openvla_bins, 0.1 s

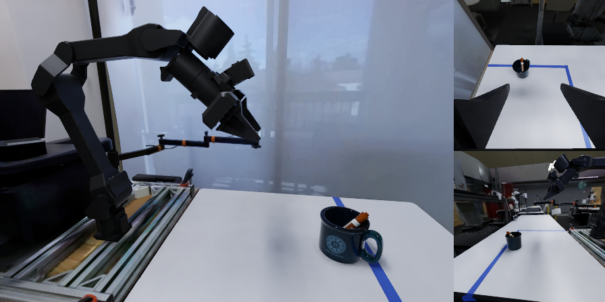R 54 -39 431, 74 66 8, -15 29 -94, 86. Camera 395, -2 -96 -28

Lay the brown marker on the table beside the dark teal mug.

131 129 128 128 128 128 255
